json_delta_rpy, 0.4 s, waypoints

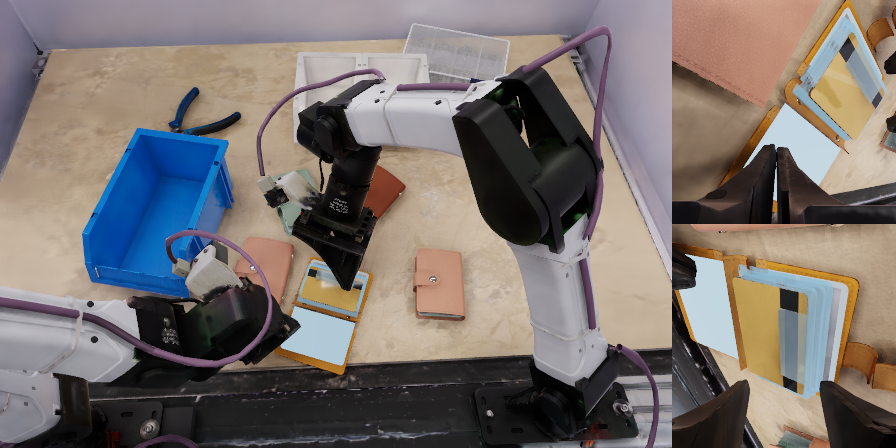R 209 -45 41, -43 27 -86, 81 -29 -50, 49. L 135 44 23, 60 -34 -73, 33 -72 61, 0. Camera -119 -15 702, 53 -2 -85, -4 -100 0

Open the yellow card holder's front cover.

{"right": {"position": {"x": 0.1, "y": 2.0, "z": 4.0}, "rotation": {"roll": 0.2, "pitch": -0.2, "yaw": 0.4}, "grip": 0.59}, "left": {"position": {"x": 1.7, "y": -6.1, "z": -6.0}, "rotation": {"roll": -2.1, "pitch": -1.5, "yaw": 0.2}}}
